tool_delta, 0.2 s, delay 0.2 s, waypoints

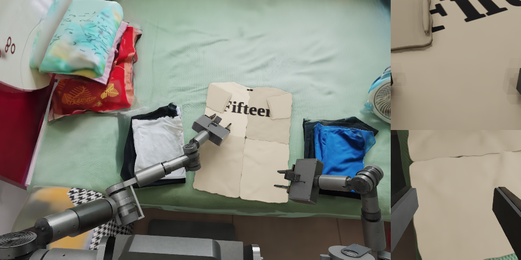R 319 1045 286, -57 78 27, 31 -10 94, 50. L 120 1178 610, 49 53 69, 81 0 -59, 80. Camera 1194, 0 90 43, 100 1 0

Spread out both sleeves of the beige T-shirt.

R501546504490500508501
